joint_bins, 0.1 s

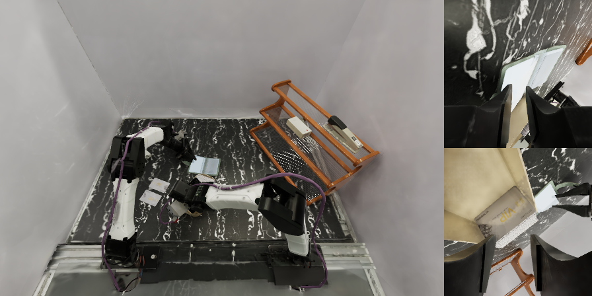R joints 69 113 76 -27 26 -70, 254 65 77, 55 22 -81, 56 62 55, 46. L joints -8 139 105 -44 44 -23, 441 113 24, 6 -70 -71, 16 -69 70, 16. Camera -110 -20 812, 62 -2 -79, -1 -100 1

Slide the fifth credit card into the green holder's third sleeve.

128 128 128 128 128 128 127 128 127 128 129 129 127 45
